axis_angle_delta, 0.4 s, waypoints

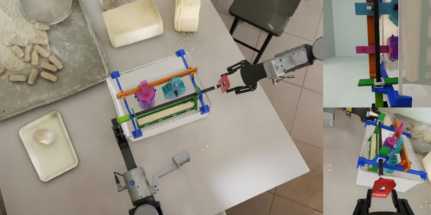R 452 -291 123, 19 84 -50, 95 -3 31, 38. L 457 49 118, 100 -1 -2, -2 -2 -100, 15. Camera 181 27 968, 30 -12 -94, -38 -93 0

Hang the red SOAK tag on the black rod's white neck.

right position: -0.2 0.3 -0.1; rotation: 0.43 0.86 -0.29 0.4; gripper: 3.3
left position: 0.0 0.0 0.0; rotation: 0.45 -0.89 0.09 0.4; gripper: 0.0
